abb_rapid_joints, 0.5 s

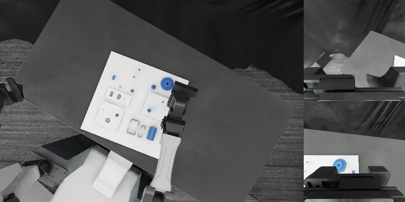R joints 13 130 107 -25 4 4, 556 -129 61, 66 8 -74, 13 -99 0, 28. L joints 36 73 71 -41 0 2, 274 451 221, 60 43 -67, 57 -82 -3, 74. Camera 442 -57 1194, 4 2 -100, 47 -88 0
T_ROB_R: MoveAbsJ [13.0,130.2,106.8,-24.8,4.0,4.4], vmax, fine, tool0;
T_ROB_R: g_MoveTo 28.2;
T_ROB_L: MoveAbsJ [36.1,73.2,71.3,-40.6,0.1,2.2], vmax, fine, tool0;
T_ROB_L: g_MoveTo 73.9;

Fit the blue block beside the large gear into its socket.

T_ROB_R: MoveAbsJ [12.8,135.2,110.3,-25.1,3.4,3.8], vmax, fine, tool0;
T_ROB_R: g_MoveTo 27.9;
